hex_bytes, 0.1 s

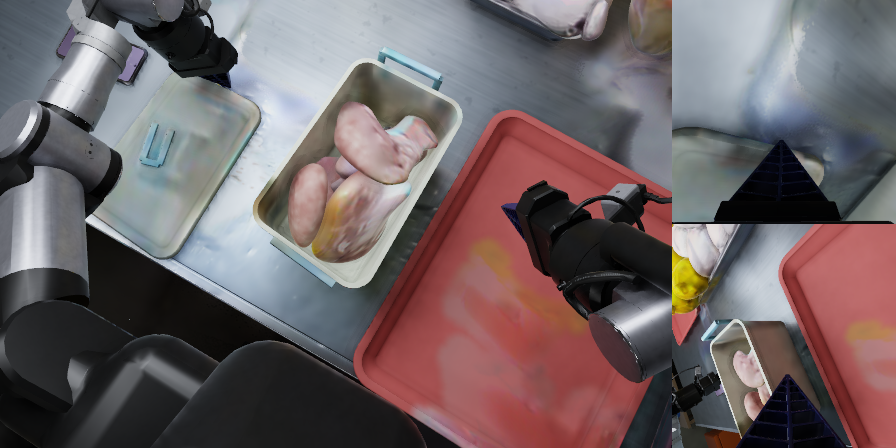R 237 678 158, -15 81 57, 42 57 -70, 0. L -207 898 455, 27 96 4, 96 -27 -1, 0. Camera 914, 0 98 20, 100 0 0

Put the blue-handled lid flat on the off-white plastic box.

800800800800800800FFF7C07E77F2800800800FF4
